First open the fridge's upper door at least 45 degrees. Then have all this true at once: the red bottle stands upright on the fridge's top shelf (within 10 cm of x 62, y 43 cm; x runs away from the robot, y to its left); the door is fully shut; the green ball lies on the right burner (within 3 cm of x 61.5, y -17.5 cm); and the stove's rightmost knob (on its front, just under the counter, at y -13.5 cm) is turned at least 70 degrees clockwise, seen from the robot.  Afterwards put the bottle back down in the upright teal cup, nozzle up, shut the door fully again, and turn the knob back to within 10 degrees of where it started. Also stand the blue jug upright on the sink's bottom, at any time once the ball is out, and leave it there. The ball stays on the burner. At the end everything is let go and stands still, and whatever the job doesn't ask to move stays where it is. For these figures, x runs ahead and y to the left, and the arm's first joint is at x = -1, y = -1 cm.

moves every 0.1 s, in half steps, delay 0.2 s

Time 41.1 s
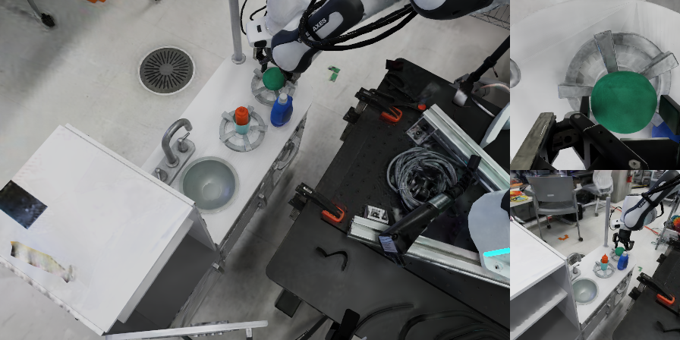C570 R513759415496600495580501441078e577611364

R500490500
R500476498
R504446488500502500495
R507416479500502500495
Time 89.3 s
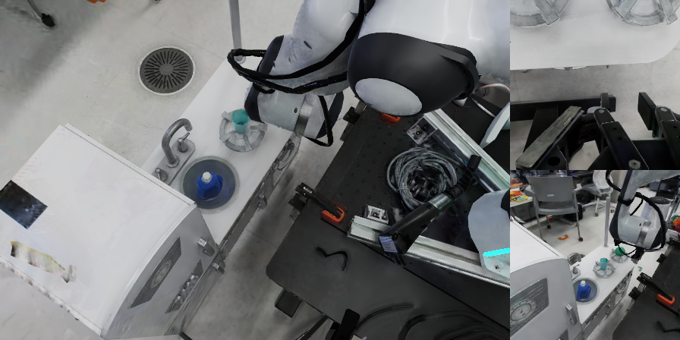C570 R535745381503598521552480583035e543587324

R503500496
hold
hold
hold
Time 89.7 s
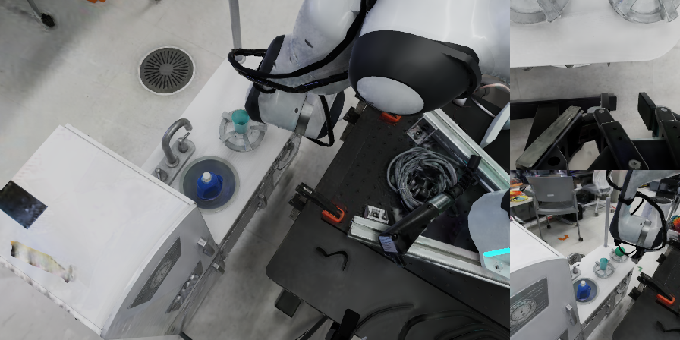C570 R536744380504598520552481583035e543586324

hold
hold
R501512506e495514495
R501542516500502500500e488546496
R503582531502504498500e480592497
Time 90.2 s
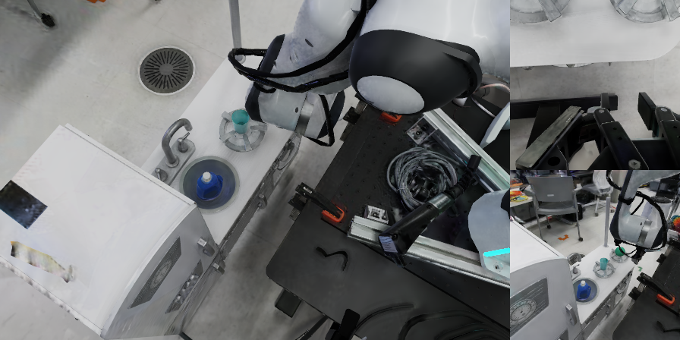C570 R536744380503598520552482583035e543586324

R504630549506504499500e476646496
R511674558509502497500e479696493
R517702557511498498500e488726486
R520706552511494498500e502732478
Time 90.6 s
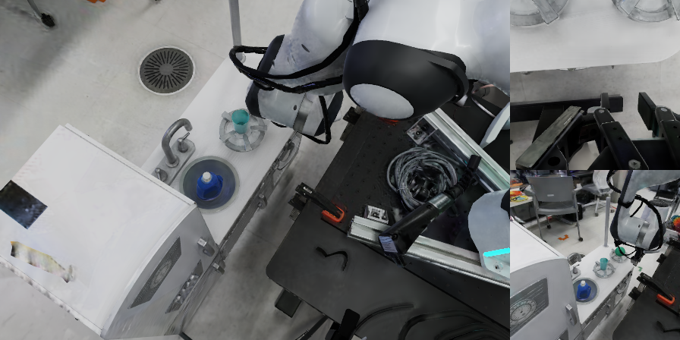C570 R536751382502599517555485582035e542593325

R518686541512492500500e513712472
R509642532512490500500e515668468
R498592524512492500500e513616470
R491554521510492500500
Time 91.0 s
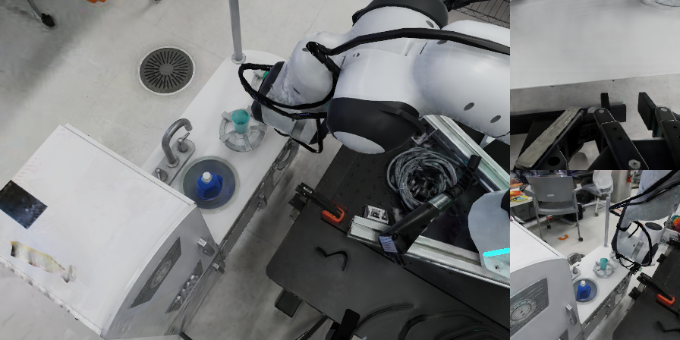C570 R540775386502599517556485582035e542616325

R487528516508494499500
R492518515508496499500
R498516510507496497500
R503516507507496497500
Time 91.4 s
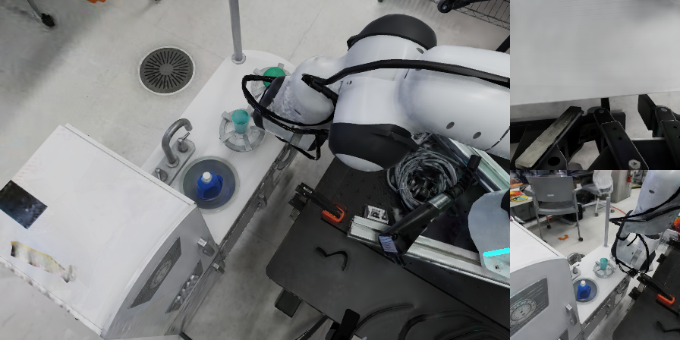C570 R539782388500598519554484583035e543626324

R508518503505498497500
R508514501
R506510501
R501502504
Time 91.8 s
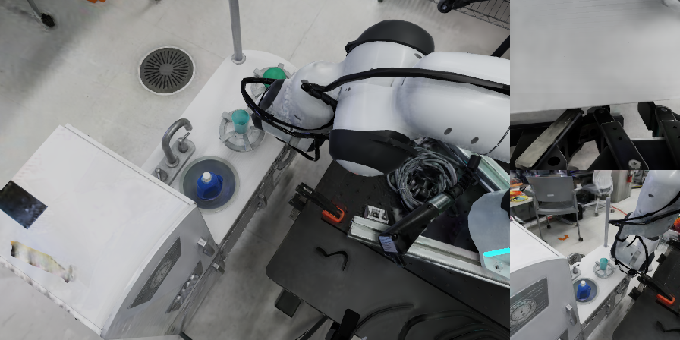C570 R539784389500598521553482583035e543628323

R499496504
R497494504
R500494502
R500494500
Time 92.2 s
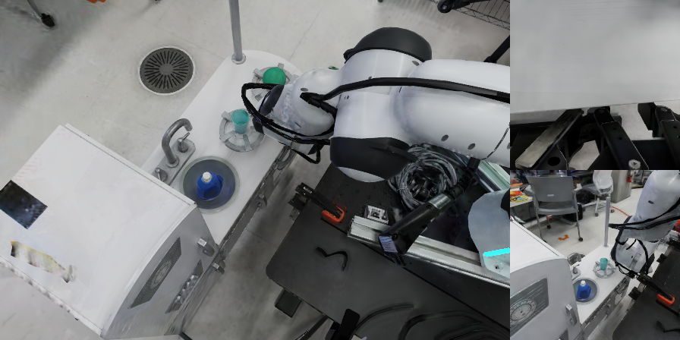C570 R539785389501598521552481583035e544630321

R502496498
R502496498
R502496498
R502496498
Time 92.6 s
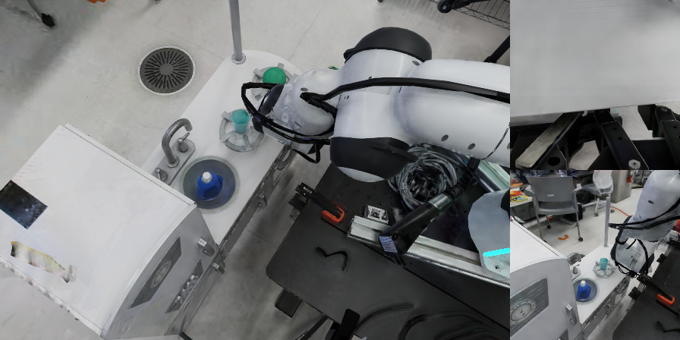C570 R539785389501598522553481583035e544630322

R500496498
R501496496
R501496496
R496496499
R492498501
R487498504
R487498506
R489498504e504496513
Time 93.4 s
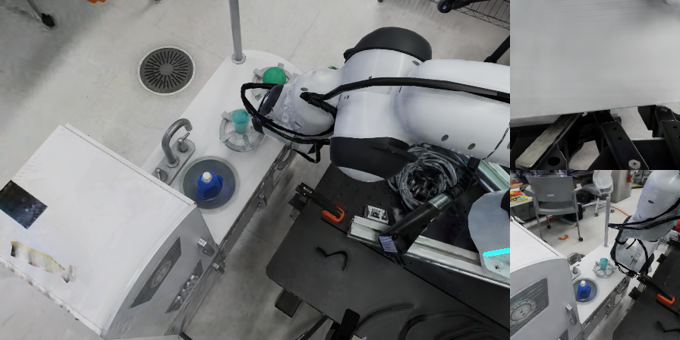C570 R539785390501598522553481582035e544630322

R489498502e504496513
R489498502
R489498502
R489492502
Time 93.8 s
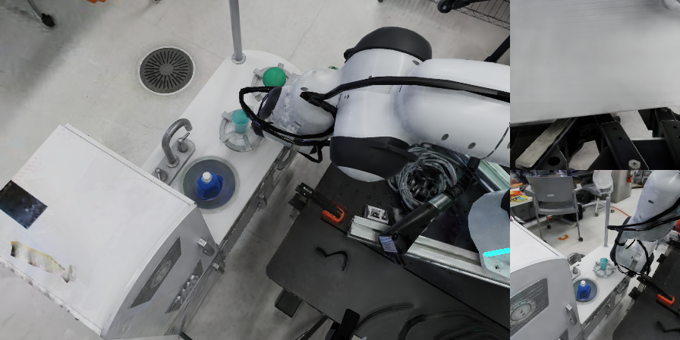C570 R539785390502597522553480583035e544630322

R489488502
R489480502
R490472500
R490466500e498460524
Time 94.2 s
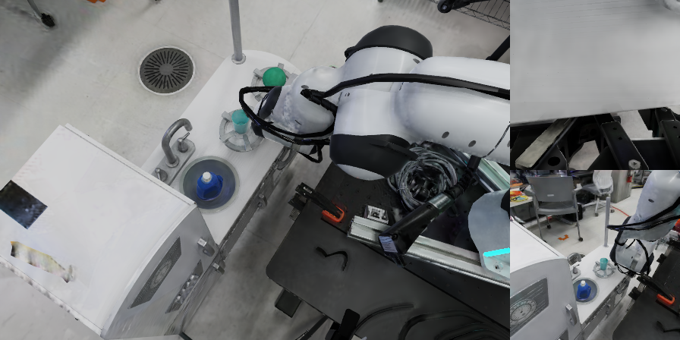C570 R539785390502597522553480582035e544629322

R490462500e500456526
R496468501
R504474501496496499500
R508482501
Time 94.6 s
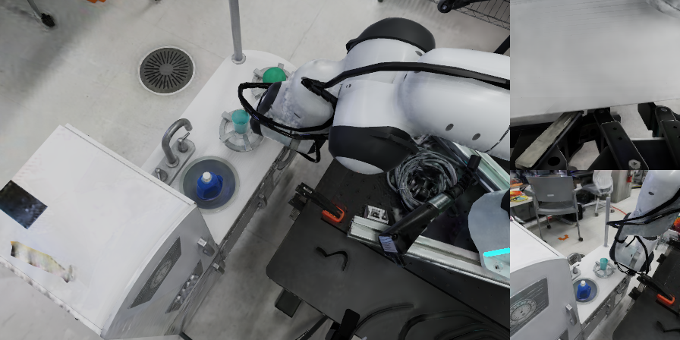C570 R538782389502597523554480582035e543626323

R510488504496496497490
R510492504496498497490
R507496505496498499493e507490519
R509498508e509492522
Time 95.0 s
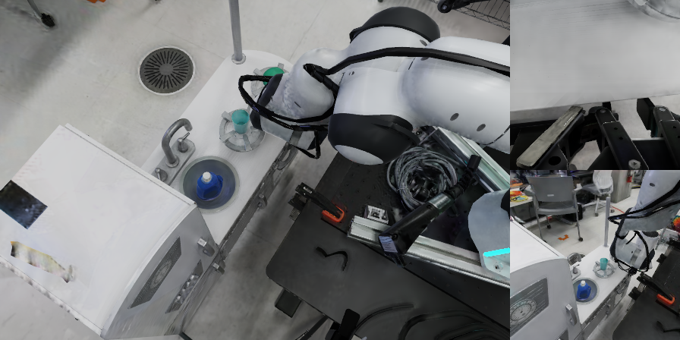C570 R539779390502597522553480582032e543623325

R507498505
R506498503
R504500501
hold
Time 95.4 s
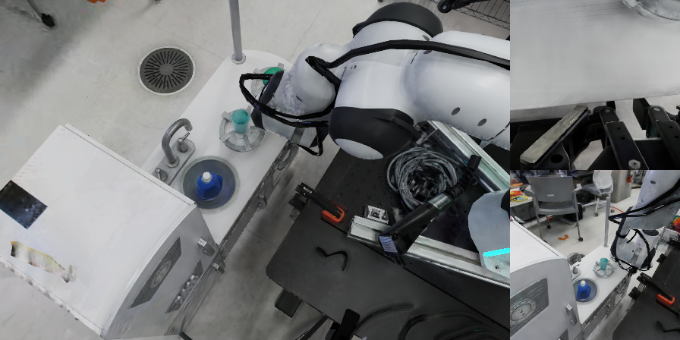C570 R539779391503598521553481583024e544623327

hold
hold
hold
hold
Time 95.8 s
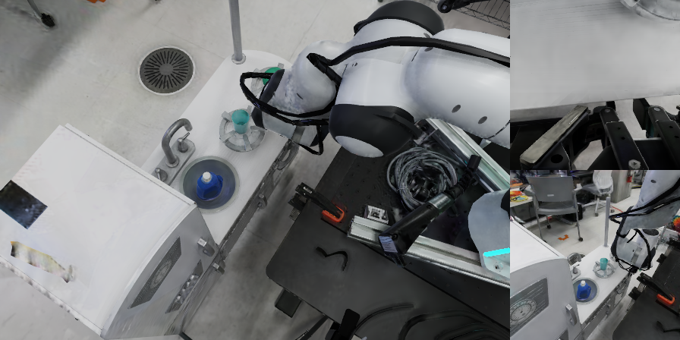C570 R539779391502598521553481583024e544622327

hold
hold
hold
hold
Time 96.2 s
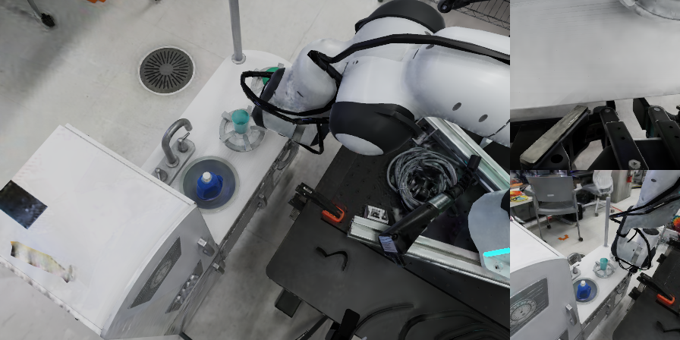C570 R540779391502598521553481583024e544622328

R502502500
R502504502
R503508505
R503510507
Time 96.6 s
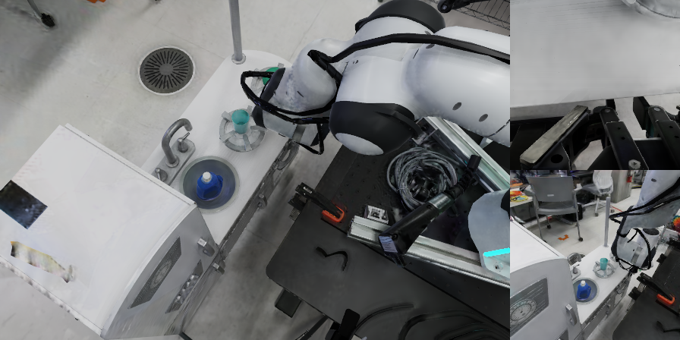C570 R540779391502598520553481583024e544622328

R503514507
R503516507
R501516506
R501516504e509516508
R499516504e507516507
